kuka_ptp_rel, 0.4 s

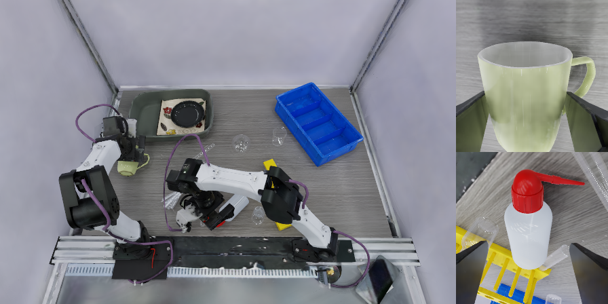R joints 72 129 114 -89 -7 -64, 122 40 81, -19 -18 -96, 67 69 -26, 86. L joints 13 89 55 -25 -3 16, 331 407 68, 47 18 -86, 3 -98 -19, 75. Camera -171 -10 951, 51 3 -86, 1 -100 -2

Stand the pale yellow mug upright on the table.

L: PTP_REL {A1 0.00, A2 0.13, A3 -0.66, A4 0.78, A5 -0.07, A6 -0.06}
L: GRIP(34.6)
